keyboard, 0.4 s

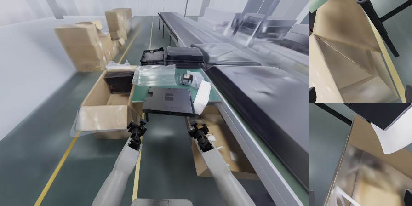R 328 717 437, 11 43 89, 84 -52 15, 89. L -135 703 452, -6 41 91, 83 53 -18, 89. Base. Camera 656, 0 72 70, 100 0 0

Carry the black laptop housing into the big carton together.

R> a21 r27 w3 i10 q12 l20 L> d75 r19 w7 i11 e12 j20 x1
